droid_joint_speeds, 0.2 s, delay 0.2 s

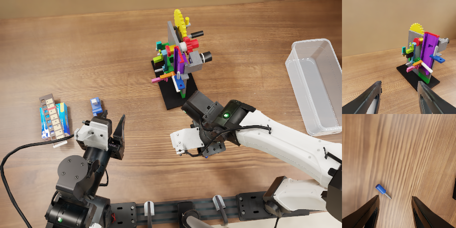R joints 45 80 54 -51 -3 -56, 180 -50 103, 10 18 -98, 97 19 13, 40. L joints -19 9 18 -18 0 0, 217 172 246, 93 -33 -14, -33 -94 0, 44. Camera -41 47 891, 37 -2 -93, -8 -100 -1

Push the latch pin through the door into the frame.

[-0.09, 0.10, -0.04, -0.04, -0.08, -0.73, 0.59, 0.00, 0.00, 0.00, 0.00, 0.00, 0.00, 0.53]
